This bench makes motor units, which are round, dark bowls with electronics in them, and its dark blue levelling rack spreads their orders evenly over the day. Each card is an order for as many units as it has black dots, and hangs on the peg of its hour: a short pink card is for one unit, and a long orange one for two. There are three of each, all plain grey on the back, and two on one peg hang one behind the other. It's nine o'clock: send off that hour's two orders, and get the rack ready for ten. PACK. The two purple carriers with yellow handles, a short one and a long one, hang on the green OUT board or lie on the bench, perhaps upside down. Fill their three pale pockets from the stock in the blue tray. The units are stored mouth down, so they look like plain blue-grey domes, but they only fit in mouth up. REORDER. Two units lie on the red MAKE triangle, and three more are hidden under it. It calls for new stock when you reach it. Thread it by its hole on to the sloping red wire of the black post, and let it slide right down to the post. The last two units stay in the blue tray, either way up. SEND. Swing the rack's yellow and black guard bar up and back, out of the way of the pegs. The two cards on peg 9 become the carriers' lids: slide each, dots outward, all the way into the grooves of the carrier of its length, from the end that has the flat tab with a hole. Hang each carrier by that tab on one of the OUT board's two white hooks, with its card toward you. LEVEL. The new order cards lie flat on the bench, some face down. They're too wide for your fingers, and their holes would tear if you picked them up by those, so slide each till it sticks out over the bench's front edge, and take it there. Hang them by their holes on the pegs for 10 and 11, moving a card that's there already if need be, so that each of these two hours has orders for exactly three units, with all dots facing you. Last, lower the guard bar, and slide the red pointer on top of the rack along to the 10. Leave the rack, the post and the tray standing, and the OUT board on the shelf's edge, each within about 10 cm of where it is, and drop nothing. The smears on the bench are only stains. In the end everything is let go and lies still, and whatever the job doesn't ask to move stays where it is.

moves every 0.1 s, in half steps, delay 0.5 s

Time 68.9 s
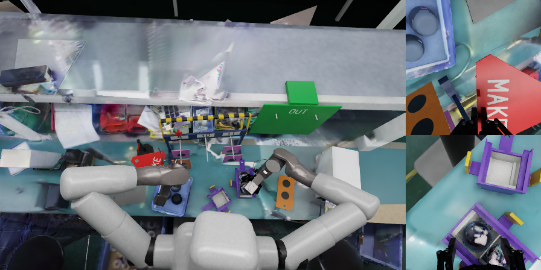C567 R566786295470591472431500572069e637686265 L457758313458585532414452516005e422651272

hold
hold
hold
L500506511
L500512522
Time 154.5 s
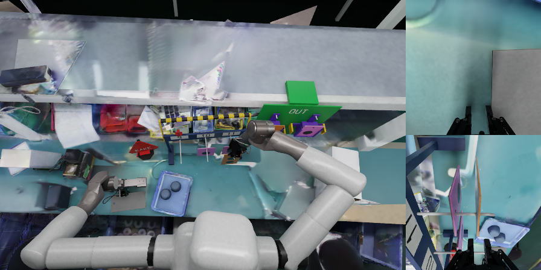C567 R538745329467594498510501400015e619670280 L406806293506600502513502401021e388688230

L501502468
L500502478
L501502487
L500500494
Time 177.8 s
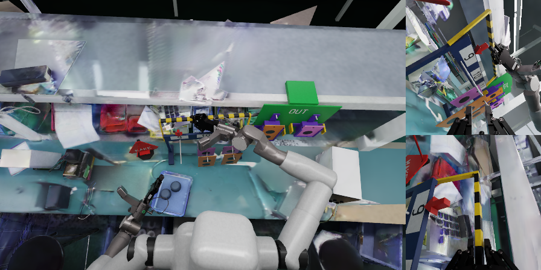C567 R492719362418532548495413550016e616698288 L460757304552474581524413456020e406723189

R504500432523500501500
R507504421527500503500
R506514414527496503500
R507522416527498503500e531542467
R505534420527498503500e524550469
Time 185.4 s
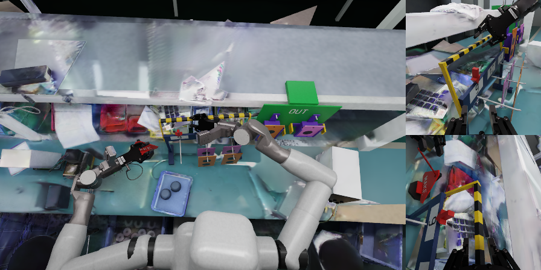C567 R492714356419545539494428569029e615697289 L449727330583510555555501417033e391712211

R466522518
R462528519
R466526518
R470522514
R485514509501500498486
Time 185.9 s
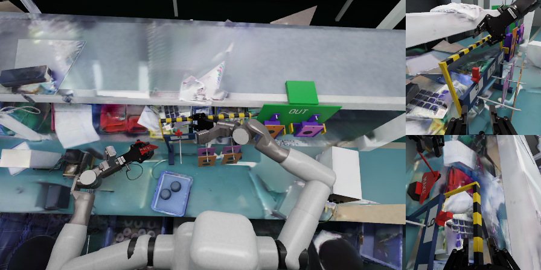C567 R491714357419544539494428569029e613697290 L449727330583510555555501417033e391712211

R495508502501500498486
R501504503500500500491e498510499
R499504502e500512500
hold
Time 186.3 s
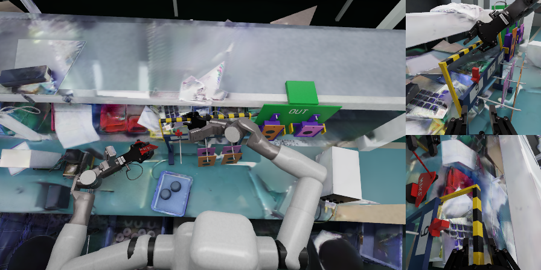C567 R484718360419544539494428569029e607698293 L449727330583510555555501417033e391712211

hold
hold
hold
hold
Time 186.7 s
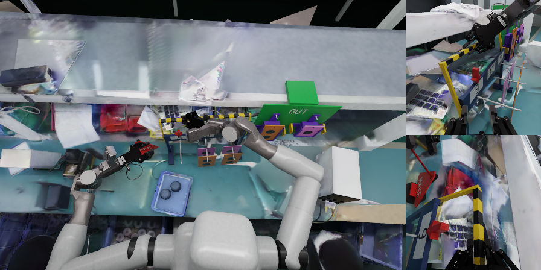C567 R482719361419545539493428569017e605699294 L449727330583510555555501417033e391712211

R504500480511500500500
R505496461521500502500
R507498436529498503500
R509502421533498503500
R510512415536498502500
R510522415538500503500e537544470
R509534417535500504500e530552469
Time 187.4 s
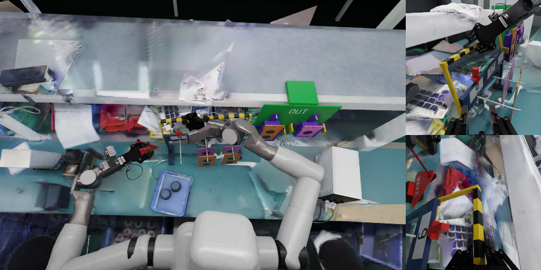C567 R483719359419542542494424565017e607700293 L449727330583510555555501417033e391712211

R507544421533498503500
R507556427534498501506
R507564431534498501500
R507574438532498502500
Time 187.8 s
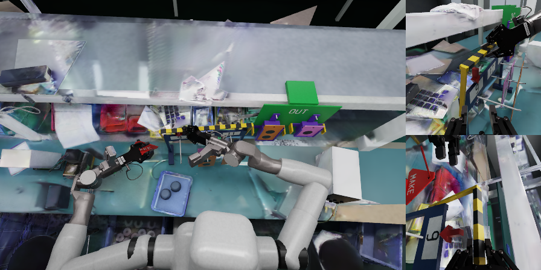C567 R484718345418527551496409542018e615704288 L449727330583510555555501417033e391712211

R505582446532498502500e496560479
R504588458530500500500e489564480
R503592467528502501500
R502586479524502499500
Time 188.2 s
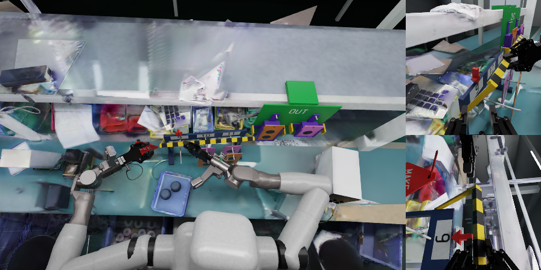C567 R486724331418507557500401513019e619713283 L449727330583510555555501417033e391712211

R503580488522502499500
R502560494518502499500
R503552499513502499500
R501528503509500499500
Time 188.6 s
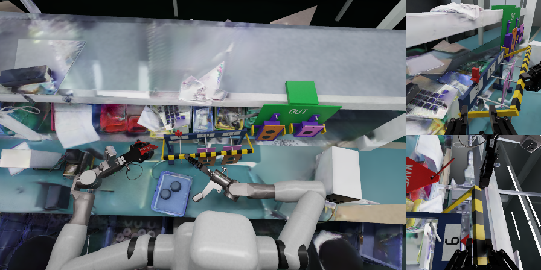C567 R486736321418488555503401485020e619723279 L449727330583510555555501417033e391712211

R502514505
R502502505
R502500505
R502500505
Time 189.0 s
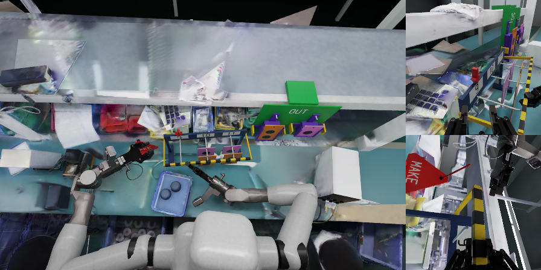C567 R487749317418479553504405469020e615730278 L449727330583510555555501417033e391712211

R502500505
R502498505
R502498505
R502498505500502500514 L515502511497500501500
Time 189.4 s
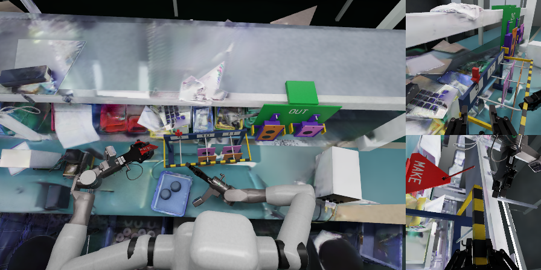C567 R487752317418478552504406466020e613732278 L449727330583510555555501417033e391712211

R502498505500502500514 L532502522
R516502494500502500510 L563506537495500507500
R529508482 L583508550494498508500
R544514468 L591506547494500508500
R553516462 L586508543494500508500
R546514467 L563508531497502507500
R533512477 L546508519497502507500
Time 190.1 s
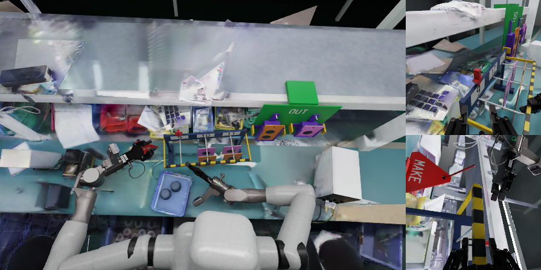C567 R487751318418478553504406466032e614732277 L453728334582512556557500418033e390709215

R516504487 L521506511
R505502493 L511504500
R500498496 L503504499
hold
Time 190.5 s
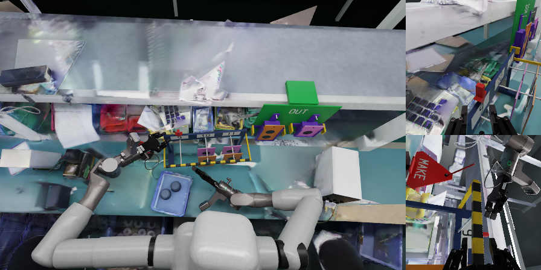C567 R496754312418478553503406466033e620731273 L468729344580518558559500419033e387699229

hold
hold
hold
hold
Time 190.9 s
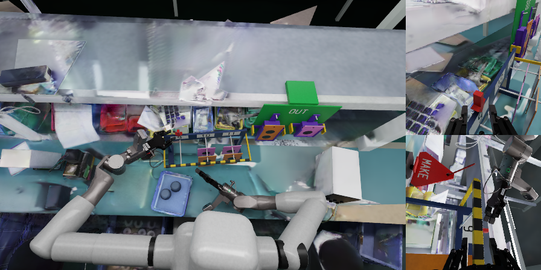C567 R499755311418478553503406466033e623730271 L472729346579520557558501419033e387695235

hold
L517504511
L533508525
L539512525
L537514524
L522510514500502500480
L509504504500502500480
L499498502500500500487
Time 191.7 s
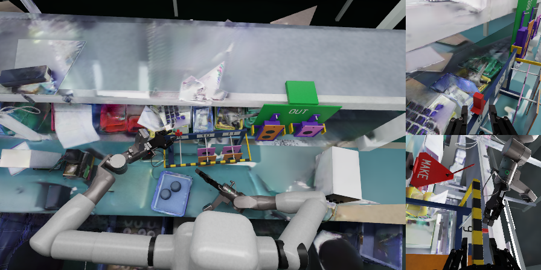C567 R499755310418478553503406466033e623730271 L475730348579520558559500419033e388693238

L499498502500500500495
L499498502502500501495
L500496500502500501495
L523496503500500500505
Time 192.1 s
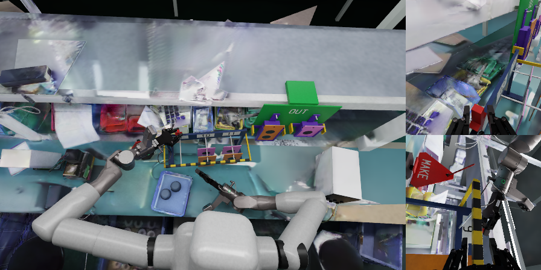C567 R499755310418478553503406466033e623730271 L481732351579521557558500419023e390687248

L543498505
L560498506
L565498506
L569498505
L569498505e519506547
L569498505e518514545
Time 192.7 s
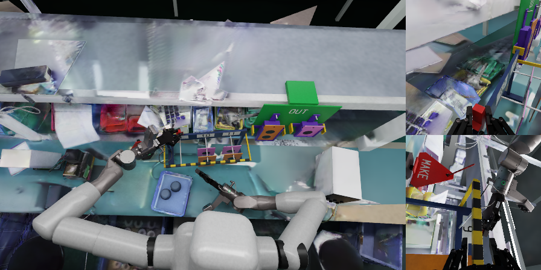C567 R499755310418478553503406466033e623730271 L483732352579521557558500419019e391686250

L569496505
L560498506
L552498505
L538498503e512514522
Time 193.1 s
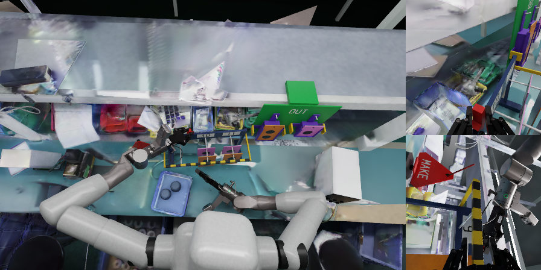C567 R499755310418478553503406466033e623730271 L496732353579521557559500419019e395683260

L528496501e507518514
L514496502
L506498500
hold
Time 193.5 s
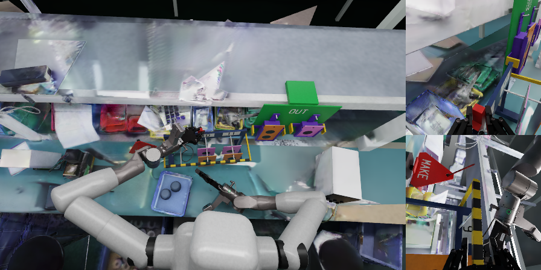C567 R499755310418478553503406466033e623730271 L509732354579521557559500419019e400684268

hold
hold
L500496500503500499515
L500496500503500499515
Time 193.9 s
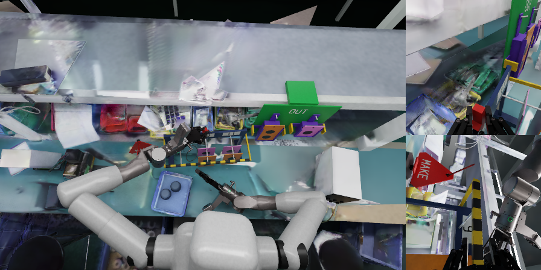C567 R499755310418478553503406466033e623730271 L513732355579521557559500419019e401685271

L480494485500500500512
L458492471
L430484455
L415478445
L428478455
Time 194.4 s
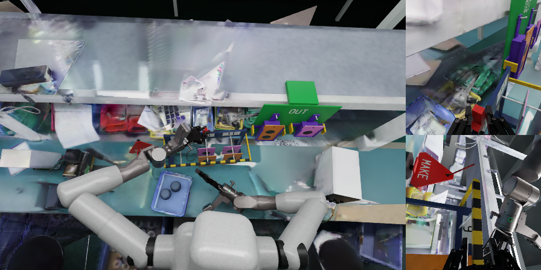C567 R499755310418478553503406466033e623730271 L513731355580520557558500419026e401686270

L448482469
L474492485
L488496497
hold
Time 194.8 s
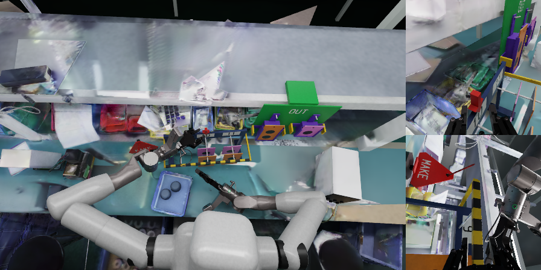C567 R499755310418478553503406466033e623730271 L504730347580521556557501418034e395687260

hold
hold
hold
hold
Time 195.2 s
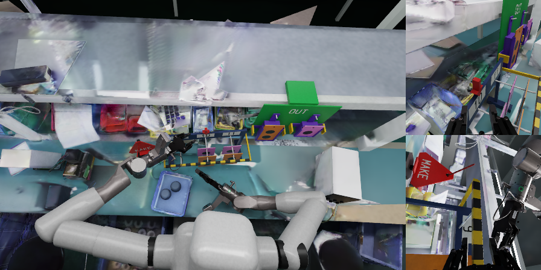C567 R499755310418478553503406466033e623730271 L495727342580520557558500419034e389691246

hold
hold
hold
hold
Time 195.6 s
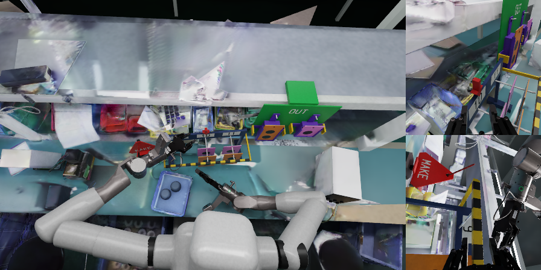C567 R499755310418478553503406466033e623730271 L495727342579520557558500419034e389691246

hold
hold
hold
hold
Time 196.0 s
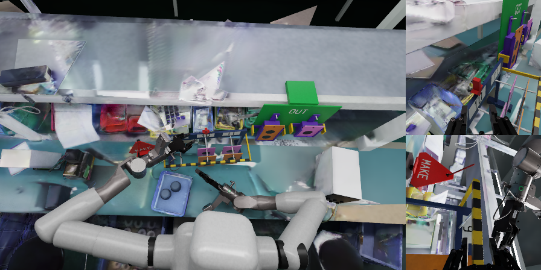C567 R499755310418478553503406466033e623730271 L495727342579520557558500419034e389691246

done
